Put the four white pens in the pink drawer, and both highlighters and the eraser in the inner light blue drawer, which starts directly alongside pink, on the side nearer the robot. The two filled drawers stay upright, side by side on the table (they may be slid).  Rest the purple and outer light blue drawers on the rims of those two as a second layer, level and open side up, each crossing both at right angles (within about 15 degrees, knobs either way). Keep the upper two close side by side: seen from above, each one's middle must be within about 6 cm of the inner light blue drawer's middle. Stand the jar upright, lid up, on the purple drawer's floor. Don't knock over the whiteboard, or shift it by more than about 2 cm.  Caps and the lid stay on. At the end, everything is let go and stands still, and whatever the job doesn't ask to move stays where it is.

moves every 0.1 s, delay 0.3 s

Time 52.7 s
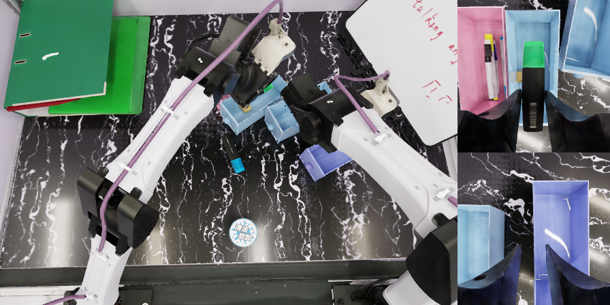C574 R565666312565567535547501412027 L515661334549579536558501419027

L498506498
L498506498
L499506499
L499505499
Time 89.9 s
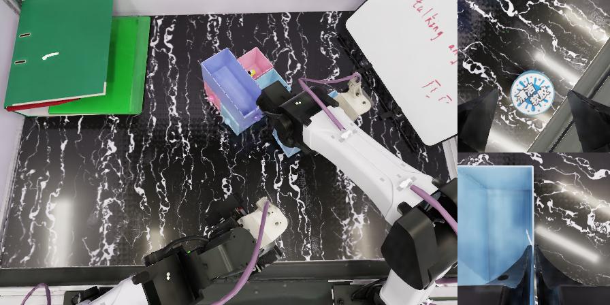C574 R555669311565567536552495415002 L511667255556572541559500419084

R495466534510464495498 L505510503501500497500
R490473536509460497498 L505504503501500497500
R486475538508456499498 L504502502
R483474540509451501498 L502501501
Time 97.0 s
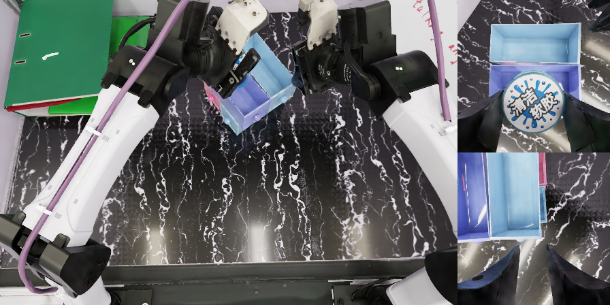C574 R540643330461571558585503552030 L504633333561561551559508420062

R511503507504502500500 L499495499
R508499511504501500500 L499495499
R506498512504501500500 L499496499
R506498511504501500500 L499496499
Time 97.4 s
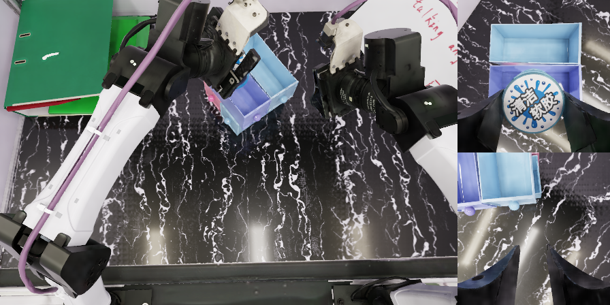C574 R546644323463572559587503550030 L504633334561560551559508420062

R506498511503501500500 L499496499
R505499509503501500500 L499496499
R503500506 L499496500
R501501504 L500497500
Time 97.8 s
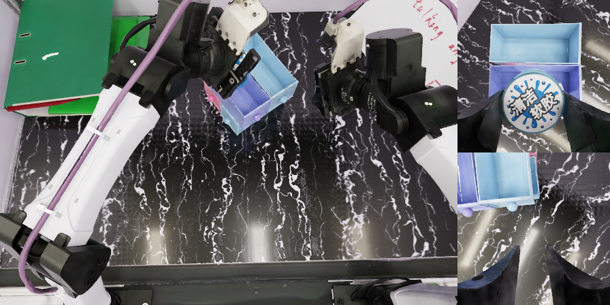C574 R546644324464571560587503549030 L504633334561560551559508420062

R500503502
R500504501
R500504500
R500504500
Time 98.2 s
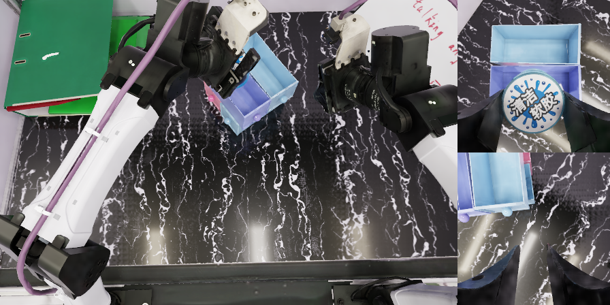C574 R547643326464569563588502548030 L504632333561560552559509420062

R500504500
R500504500
R500504500
R500502499
hold
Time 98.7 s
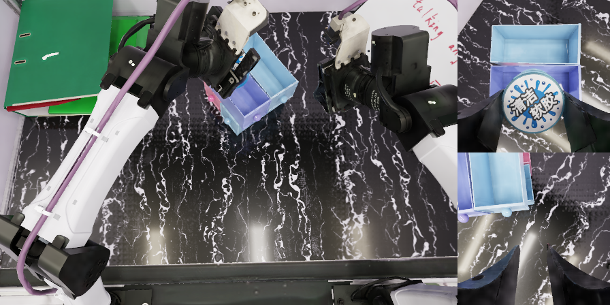C574 R547643326464569563587502549030 L504632333561560552559509420062

hold
hold
hold
hold
L499502500
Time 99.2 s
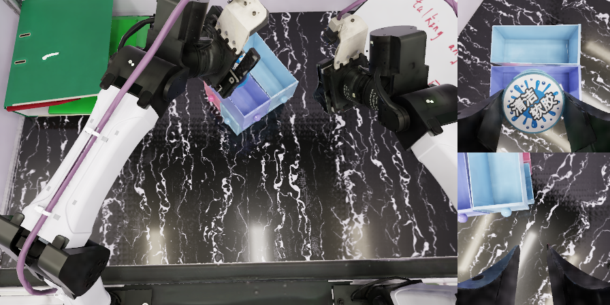C574 R547643326464569562587502549030 L504632334561560552559509420062

L499503500
L499502499
L499501498
L499501498
L499501498
L499501499
L499501499
L499501499
hold
L500508501498500502490
L500516502496500502490
L501527504495500503490
L503537508493500504490
L505547509492501505490
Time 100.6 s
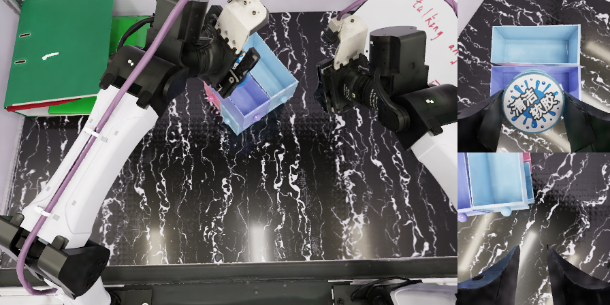C574 R547644326464570562587502549030 L504631333561560552559509420062

L506557510490500506490
L505559509489500506490
L504554508490500505490
L502547507491500505490
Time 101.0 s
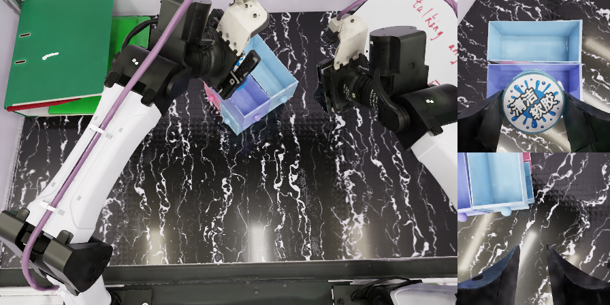C574 R547644326464570562587502549030 L504636334560563549559507420062

L503542505492500504490
L502537504494501503490
L502532503494500503490
L502528503495501503490
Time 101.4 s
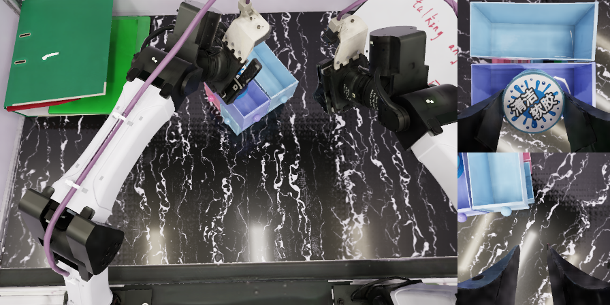C574 R547644326464570562587502549030 L505648335557569544559503419062

L502528503495501503490
L501526502496501502490
L501522501496500502490
L501519501497500502490
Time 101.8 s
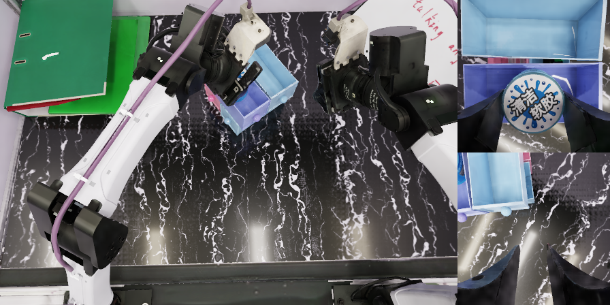C574 R547644326464570562587502549030 L505652336557571543559502419062

L501519501497501502490
L501519501497500502490
L500520501497500502490
L501519501497501502490
L500517501497500502490
L500511501
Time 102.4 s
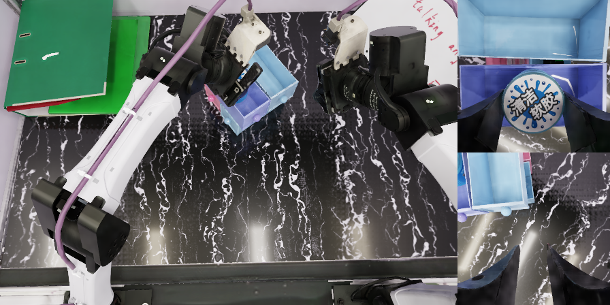C574 R547644326464570562587502549030 L505654336556571542559501419062

L500503500
L499498500
hold
hold
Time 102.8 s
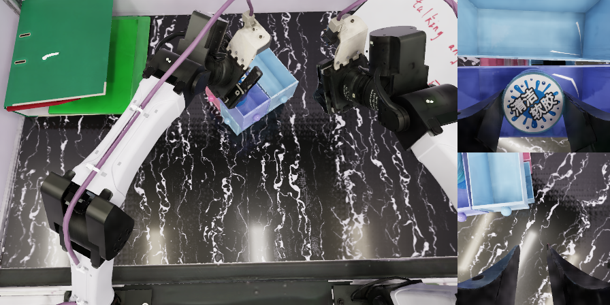C574 R547644326464570562587502549030 L505658336555573540559500419062

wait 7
L500499499500500500514
L500498500500500499514
L500491499502500498513
L499484498503500498500
L501461497508500495500
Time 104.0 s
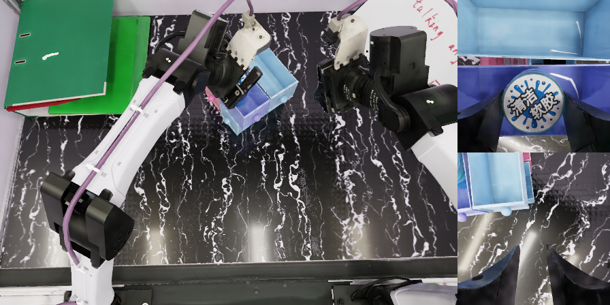C574 R547643326464570562587502549030 L505658336555574540559500419068

L501437496512501491500
L501424497516500487500
L501420498518500483500
L492437492514497483500
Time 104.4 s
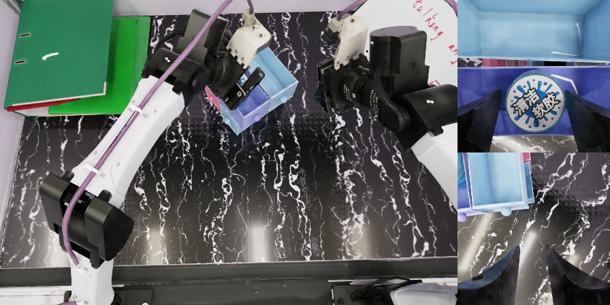C574 R547643326464570562587502549030 L505656337556572541559501419075

L481459485509495483500
L465488474501491489500
L455504466496488493500
L448516458491487499500
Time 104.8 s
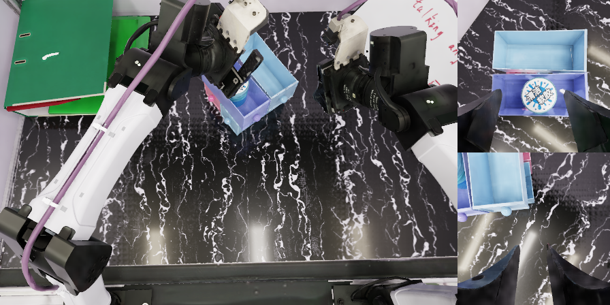C574 R547643326464570562587502549030 L504633336563556554560509421075

L443526454487486504500
L445530459484487509500
L448535463480488512500
L463532473481491512500
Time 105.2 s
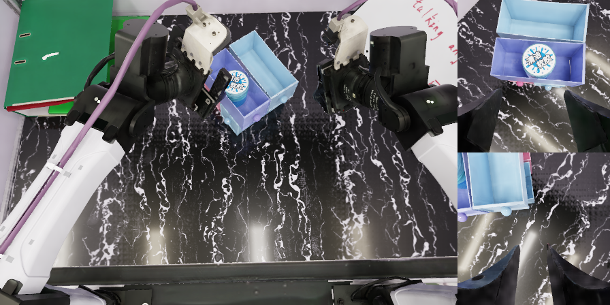C574 R547643326464570562587502549030 L490634325559555559568505427075

L473529479483494511500
L484521485488496508500
L491514491492498505500
L493513495494499503500
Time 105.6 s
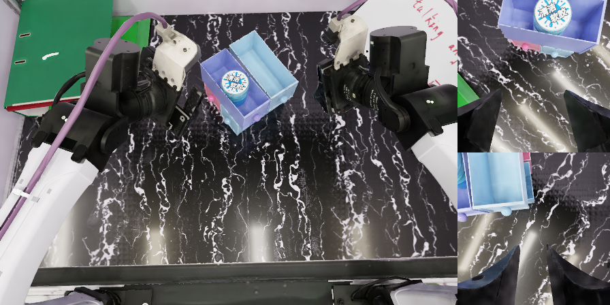C574 R547643326464570562587502549030 L477639317548567557575502434075

L495513495495499503500
L496513496495499502500
L497512497496499502500
L497511497496499502500
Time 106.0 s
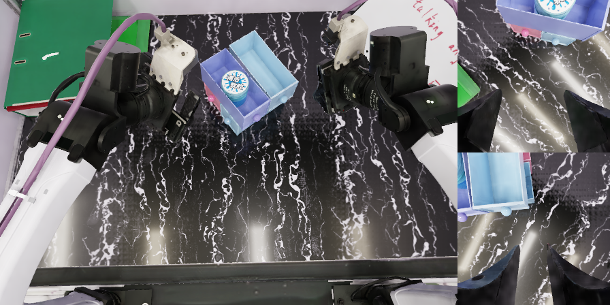C574 R547643326464570562587502549030 L475639314545571554576501435075

L498509498497499501500
L498506498
L499504499
L499503499
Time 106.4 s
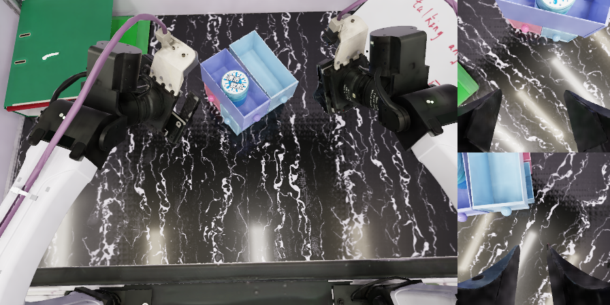C574 R547643326464570562587502549030 L475641314544573553576501435075

L500503498
L500503498
L500503499
hold
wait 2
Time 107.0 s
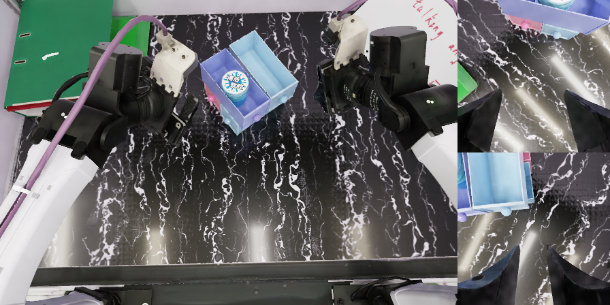C574 R547643326464570562587502549030 L474643314543574552577500436075

hold
hold
hold
hold
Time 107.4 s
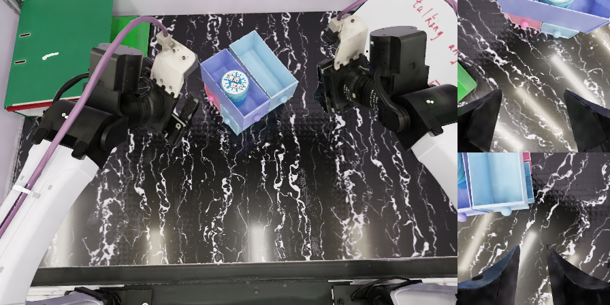C574 R547643326464570562587502549030 L474643313543574551577500436075

hold
hold
hold
hold
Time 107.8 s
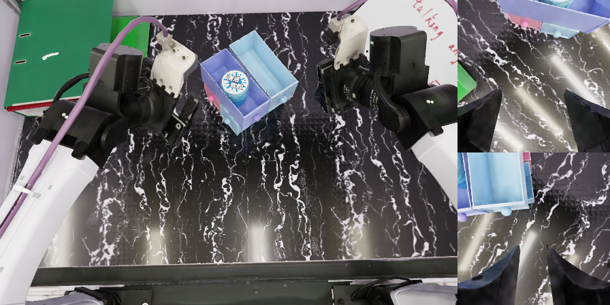C574 R547643326464570562587502549030 L474643313543574551577500436075

hold
hold
hold
hold
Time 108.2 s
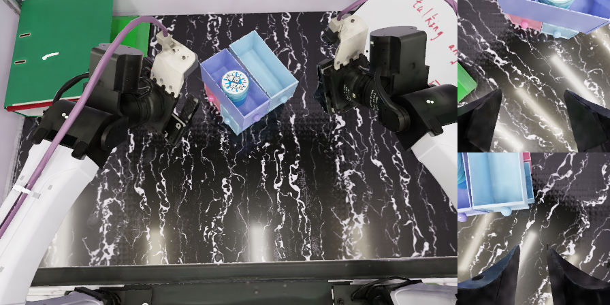C574 R547643326464570562587502549030 L474643314543574552577500436075

done
